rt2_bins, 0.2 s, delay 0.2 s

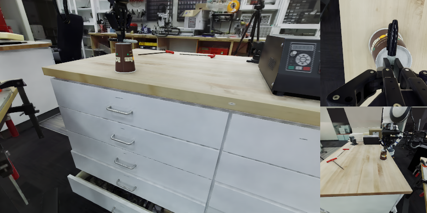R 522 64 128, -1 1 -100, 81 59 -1, 11. Camera 321 -570 164, 46 76 -45, 86 -51 2

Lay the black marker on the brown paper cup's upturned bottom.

0 128 128 128 128 128 128 255
